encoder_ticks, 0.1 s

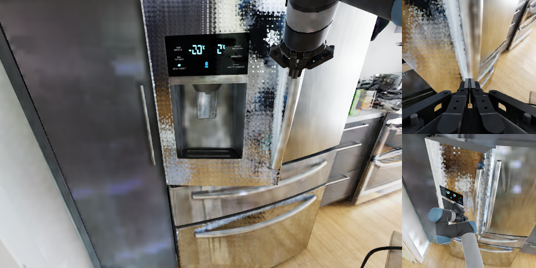R joints -156 -113 113 -115 -130 57, 370 138 433, 56 -46 -69, -66 -75 -5, 1. Camera -29 509 507, 86 -26 -43, -31 -95 -4
273,758,3338,736,568,2701,1

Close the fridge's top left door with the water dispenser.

291,767,3352,670,545,2654,0
